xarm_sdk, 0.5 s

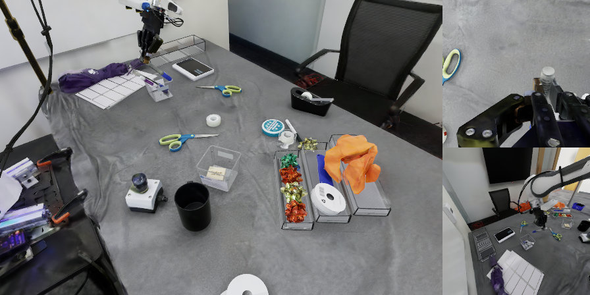R 557 194 215, -48 -8 -87, -12 99 -2, 13. Camera 265 -721 617, 40 62 -68, 82 -58 -5
arm.set_servo_cartesian([556.5, 193.7, 215.1, -178.5, -29.0, -174.0])
arm.set_gripper_position(129)

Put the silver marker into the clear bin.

arm.set_servo_cartesian([549.7, 256.3, 214.9, -179.8, -33.3, -176.1])
arm.set_gripper_position(4)
